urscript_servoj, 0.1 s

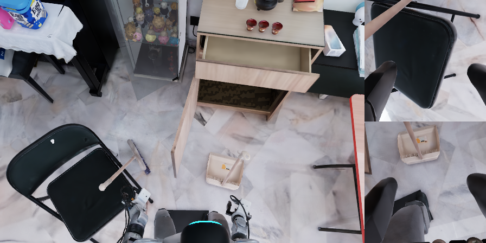R joints 1 0 -15 53 10 -5 3, 157 -216 559, 51 -16 -84, -37 -93 -5, 69. L joints 4 27 -17 17 20 41 -7, 182 285 620, 35 33 -88, -52 -71 -47, 69. Camera 75 39 1869, 37 1 -93, 0 -100 -1
servoj([0.0226, -0.0081, -0.2632, 0.9261, 0.1703, -0.0853, 0.0482]) # right
rq_move(0) # right
servoj([0.0623, 0.4665, -0.2917, 0.2963, 0.3556, 0.7201, -0.1210]) # left
rq_move(0) # left

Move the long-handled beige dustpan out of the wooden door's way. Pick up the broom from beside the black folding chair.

servoj([0.0493, -0.0122, -0.2525, 0.8205, 0.1700, -0.0571, 0.0567]) # right
servoj([0.0625, 0.5058, -0.3414, 0.2336, 0.4074, 0.7859, -0.1445]) # left
